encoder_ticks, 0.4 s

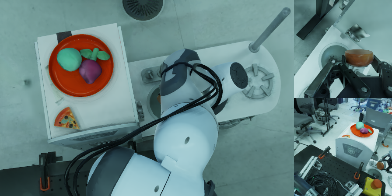R joints -35 52 0 -100 32 133 -15, 504 -260 -174, 3 48 -88, 72 60 35, 59. Camera 303 -170 967, 18 -2 -98, -11 -99 0
1651,2639,2042,910,2416,3556,1882,59

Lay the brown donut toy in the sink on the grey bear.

1667,2684,2026,922,2442,3608,2101,18
